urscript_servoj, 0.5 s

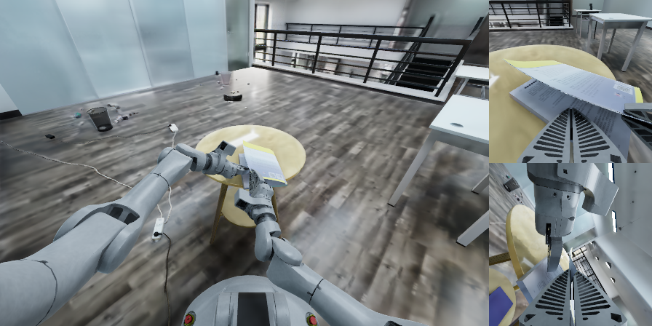R joints -64 -11 -45 -85 -41 -26 -27, 519 -8 77, 99 12 1, 5 -47 88, 3. L joints 34 15 25 -63 -3 29 -42, 594 18 28, 53 -63 -57, -76 -64 -1, 0. Base. Camera -112 26 584, 81 0 -59, 1 -100 0
servoj([-1.1250, -0.1992, -0.7857, -1.4891, -0.7089, -0.4548, -0.4768]) # right
rq_move(249) # right
servoj([0.5992, 0.2673, 0.4363, -1.0967, -0.0585, 0.5027, -0.7330]) # left
rq_move(255) # left
set_base([0.000, 0.000, 0.0000])

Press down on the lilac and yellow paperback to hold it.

servoj([-1.1446, -0.2058, -0.7529, -1.5434, -0.6628, -0.4362, -0.4549]) # right
rq_move(254) # right
servoj([0.5997, 0.2672, 0.4387, -1.0921, -0.0572, 0.5080, -0.7314]) # left
rq_move(254) # left
